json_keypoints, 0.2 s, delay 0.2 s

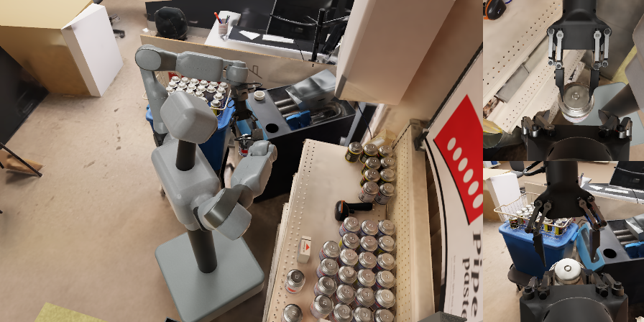R 306 55 167, 20 76 -62, 97 -26 -1, 44. L 315 81 162, -8 -45 -89, -98 20 -1, 86. Camera -179 -770 1267, 29 53 -80, 87 -49 0
{"right": {"points": [281.8, -36.2, 241.4, 274.5, 63.5, 167.6, 336.6, 46.9, 167.1]}, "left": {"points": [324.8, 134.8, 268.7, 263.5, 91.8, 161.1, 366.7, 70.2, 162.6]}}

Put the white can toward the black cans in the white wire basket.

{"right": {"points": [281.5, -36.0, 241.4, 295.7, 57.9, 167.3, 315.1, 52.7, 167.2]}, "left": {"points": [317.5, 111.6, 251.4, 255.1, 69.5, 144.0, 358.5, 47.3, 144.7]}}
